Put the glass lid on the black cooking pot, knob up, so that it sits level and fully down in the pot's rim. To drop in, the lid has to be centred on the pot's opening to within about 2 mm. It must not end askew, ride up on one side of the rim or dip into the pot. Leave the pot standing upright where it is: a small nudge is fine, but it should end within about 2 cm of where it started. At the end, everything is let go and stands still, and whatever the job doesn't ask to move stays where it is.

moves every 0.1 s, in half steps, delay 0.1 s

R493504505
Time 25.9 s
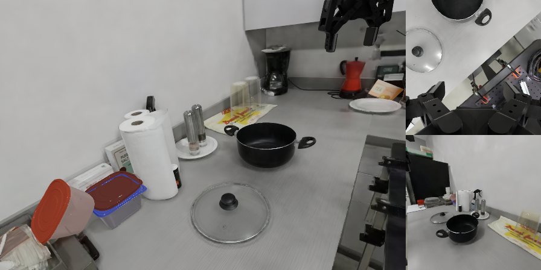C526 R580521378500600505599500514085

R474516519
R445534538
R415556554
R386582561496500500500
R362608558
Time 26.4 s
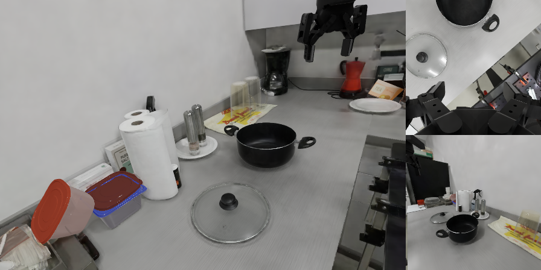C526 R569528385499600505599500514085

R343636545
R333660528496500500500
R332680506
R337694480
R352700456496500500500
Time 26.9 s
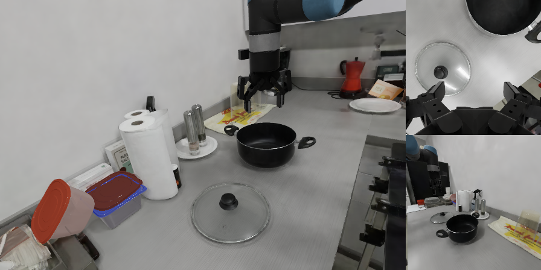C526 R529567392499600502599500514085

R372698440
R398682431
R424658432
R449622441
R473578460
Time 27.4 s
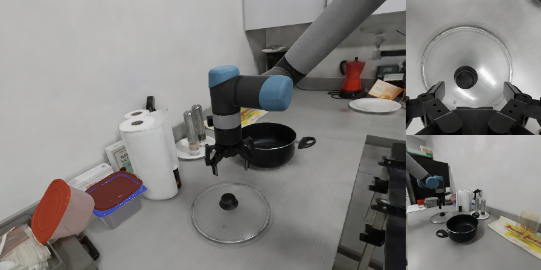C526 R507603380499600501599501514085

R488536480
R499512494
R500504498
R502504496
R502504496
R502504496
R502504498
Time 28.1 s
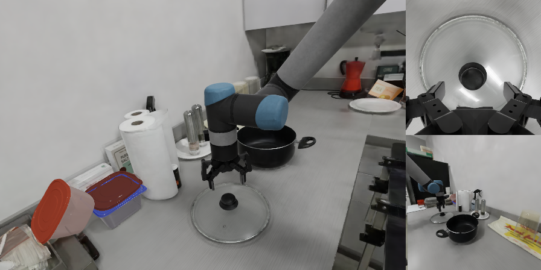C526 R504609377499600501599501514085

R502502498
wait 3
R498510498
R497518496
R498516498
R498514498498500500492
R498514500498500500492
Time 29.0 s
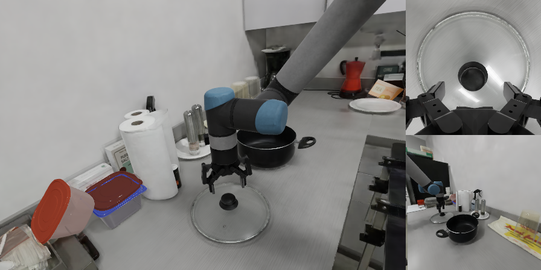C526 R504612376500600500599500514084

R496518500500500500492
R498510502
R498510502500500500493
R498510502500500500494
R498514502500500500495
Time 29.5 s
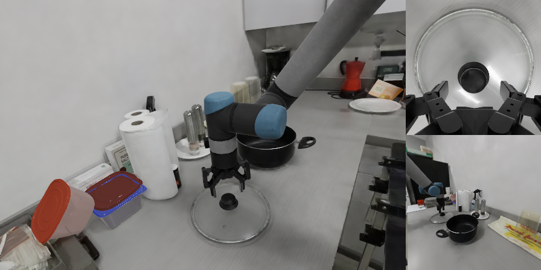C526 R504615376500600500599500514073

R498512502
R500510500500500500495
R500508502500500500495
R500508502
R498510502
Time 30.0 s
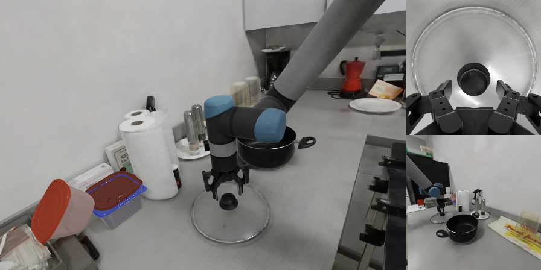C526 R504617375500600500599500514066

R498508502
R498506502
R500504502
R500506502
R500506502
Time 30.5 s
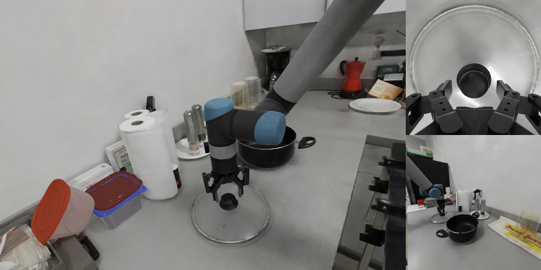C526 R504619375500600500599500514066

R500506502
R500506502
R500506502
R500506502
R500504502
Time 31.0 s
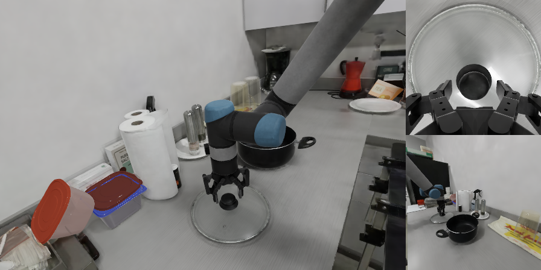C526 R504620375500600500599500514066

R500504502
R500502502500500500492
R500502502500500500492
R500500502500500500489
hold
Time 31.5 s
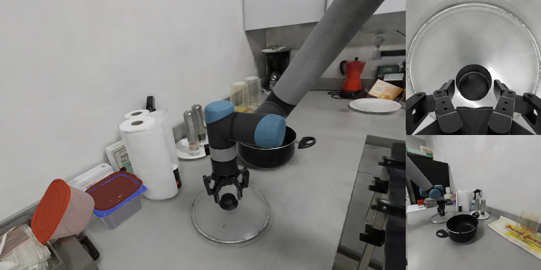C526 R504621375500600500599500514058

R498498502500500500460
R498498502500500500460
R500498502500500500460
R500496500500500500460
R500496500500500500460
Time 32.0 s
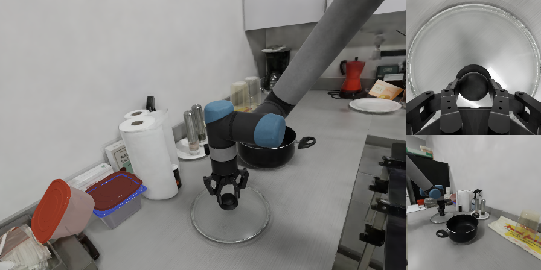C526 R504620376500600500599500514043

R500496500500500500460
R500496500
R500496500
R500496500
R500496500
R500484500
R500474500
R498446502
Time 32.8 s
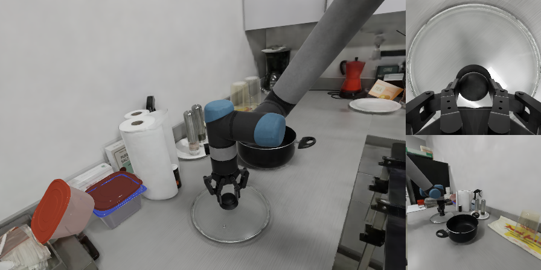C526 R504619375501600500599499514043

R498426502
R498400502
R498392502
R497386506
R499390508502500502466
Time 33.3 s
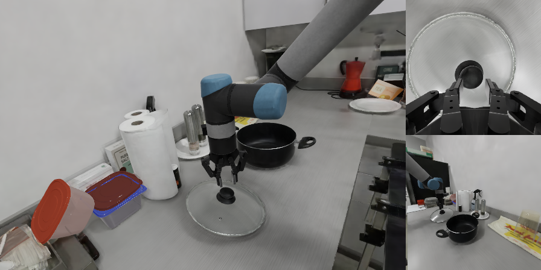C526 R504601375501600500599499514028

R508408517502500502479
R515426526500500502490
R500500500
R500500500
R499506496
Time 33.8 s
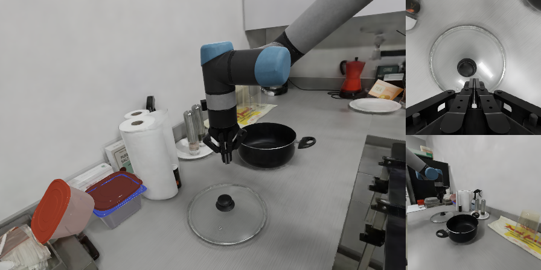C526 R505587377500600500599500514002

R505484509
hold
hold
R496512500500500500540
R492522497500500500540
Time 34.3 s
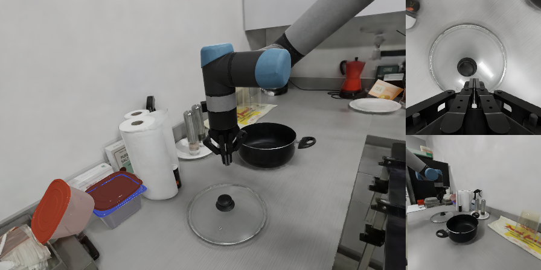C526 R505587378500600500599500514002

R491530495500500500540
R491532495500500498540
R493534495500500498540
R493536495500500500540
R493536493500500500533
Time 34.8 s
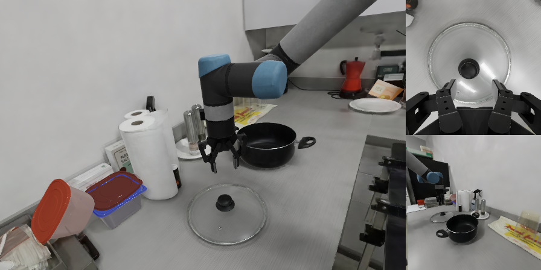C526 R504593377500600500599500514059

R495528493500500500520
R495528493500500498508
R495530495
R495538495
R497530496
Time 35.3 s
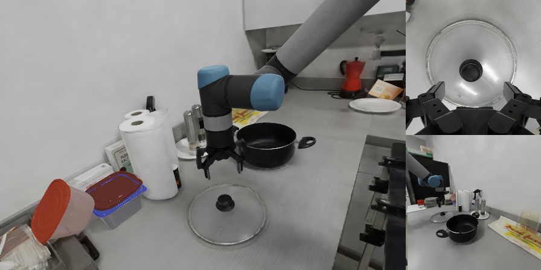C526 R502599376500600500599500514085

R497530496
R497532494
R497536496
R499536496
R499536496
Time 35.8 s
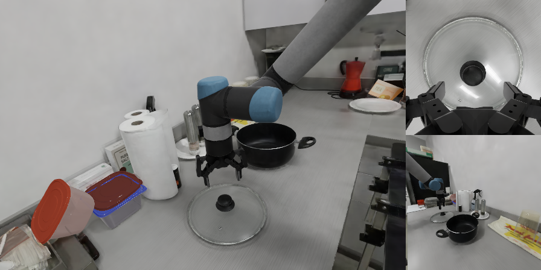C526 R501605376500600500599500514085

R499526496
R499524496
R500524496
R500524496
R500522496
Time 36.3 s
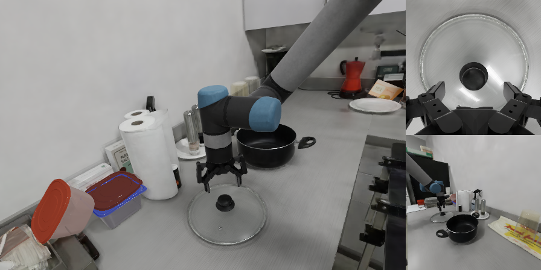C526 R501610376500600500599500514085

R500522496
R500524496
R500516496
R500516496498500500495
R500516498500500500495
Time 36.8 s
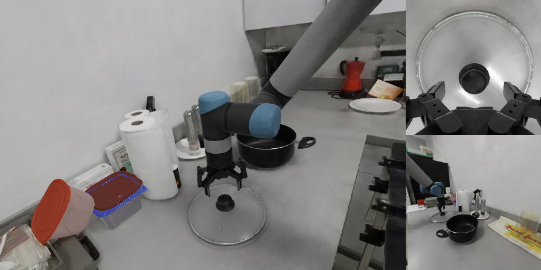C526 R500614375500600500599500514085

R500518498500500500495
R502516498
R502516496498500500489
R502516496498500500490
R502514498498500498491
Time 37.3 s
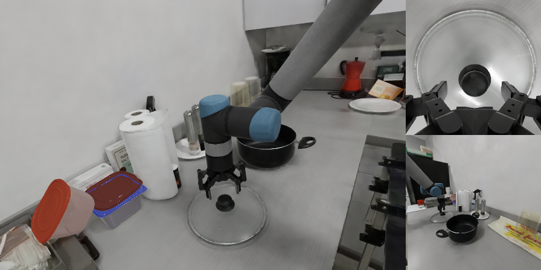C526 R500616375500600500599500514074

R502514498
R502512498
R502512498500500500492
R502510498500500500492
R502512498500500500493
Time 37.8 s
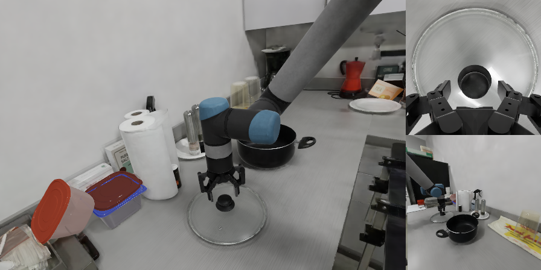C526 R500618375500600500599500514062

R502510498
R502512498
R502510498
R502512498
R502510498
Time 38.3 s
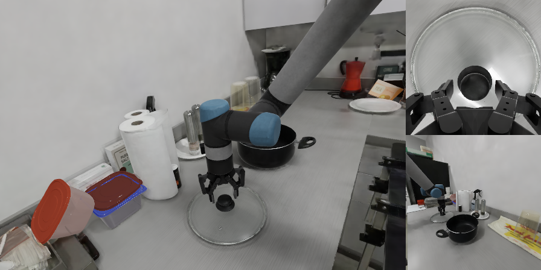C526 R500619375500600500599500514062

R502510498
R502510498
R502508498
R502506498
R502504498500500500492
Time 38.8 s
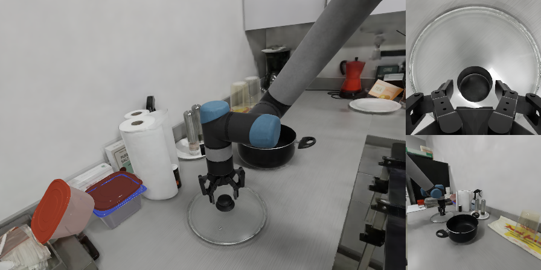C526 R500620375500600500599500514062

R502504498500500500492
R502502498500500500460
R500500500500500498460
R500500500500500498460
R500494498500500500460
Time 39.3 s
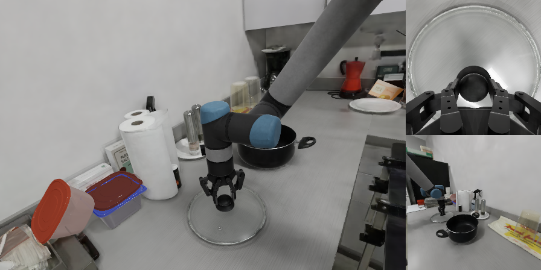C526 R501620375500600500599500514042

R500496500500500500460
R500494498500500500460
R498496500
R498496502
R498496502
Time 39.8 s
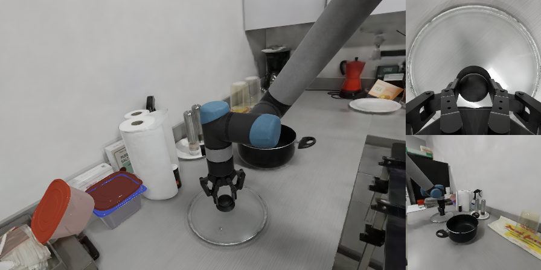C526 R501620375501600500599499514043

R498496502
R498496502
R498484502
R498472502
R498444502
R498426502
R496402501
R496392501
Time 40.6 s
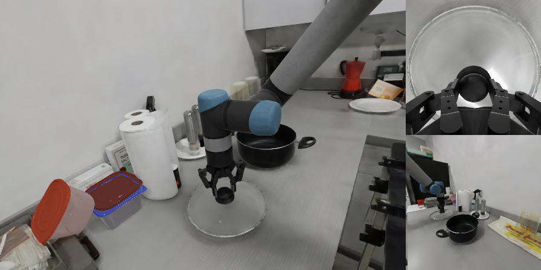C526 R501608375501600500599499514043

R498386504
R501388506
R508408517
R513424526
R511458522
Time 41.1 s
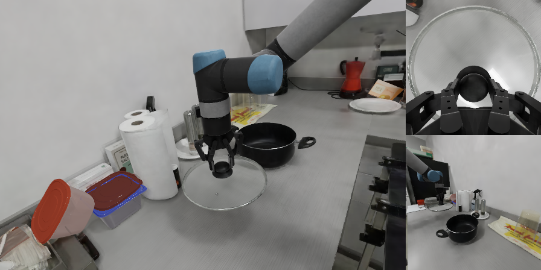C526 R502588376501600500599499514043

R505478511
R500496504
R500496504
R500496504
R500496502
R500498502
hold
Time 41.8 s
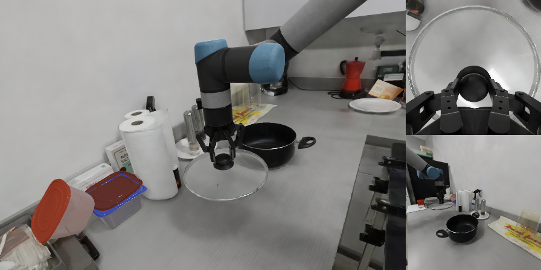C526 R503584378501600500599499514043

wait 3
R507500523
R528502584
R565504663
R609508727
R650510756
R680512754
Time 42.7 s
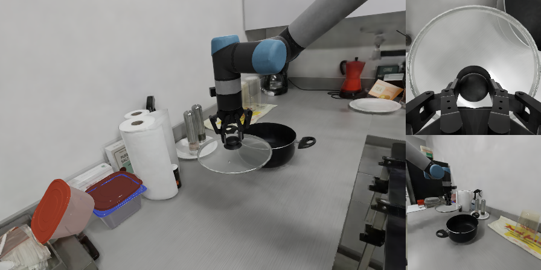C526 R517584409500600500599500514043

R688512723
R670512672
R616510605
R553510543
R511508507
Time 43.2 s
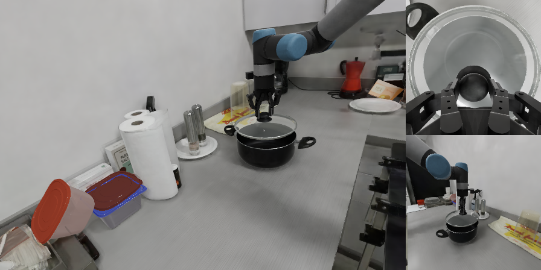C526 R552585450500600501599500514043

R498508498
R500508498
R500508498
R498508498
R498506498
hold
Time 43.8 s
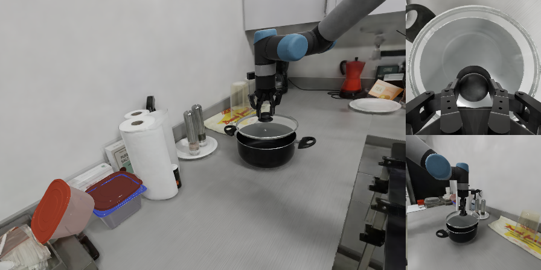C526 R553585451500600500599500514043

hold
hold
R499508496
R497516496
R497516496
R497516496
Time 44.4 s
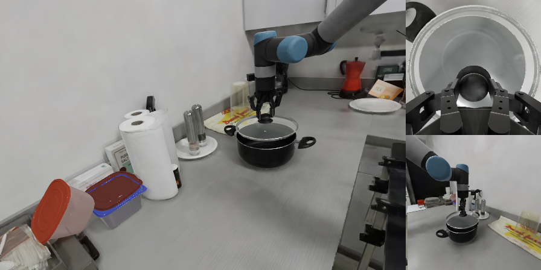C526 R552587451501600500599499514043

R497514496
R497516496
R499514496
R499514496
R499512496
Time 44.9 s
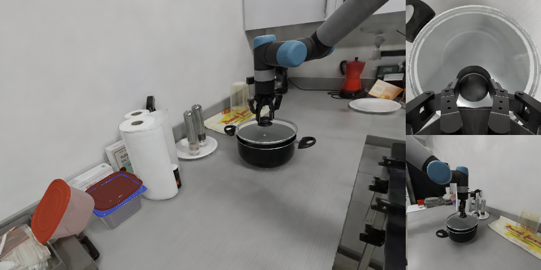C526 R552590450501600500599499514043

R498512498
R498512498
R498512498
R500508498
R500506498
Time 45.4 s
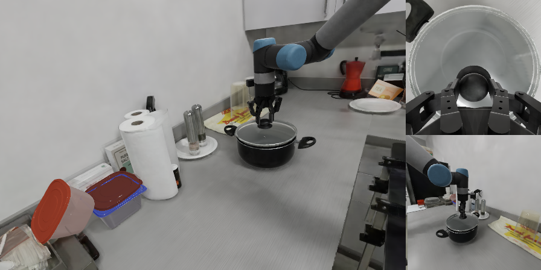C526 R552592450501600500599499514043

R500506498
R500508498
R500508498
R500508498
R500506498
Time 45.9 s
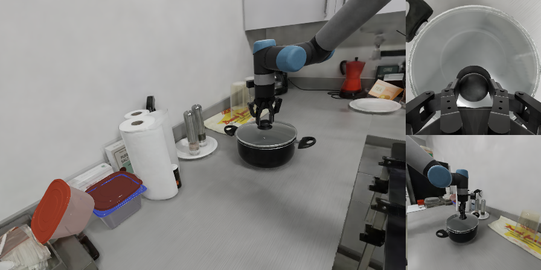C526 R552594450501600500599499514043

R500506498
R500506498
R500508498
R500508498
R500506498
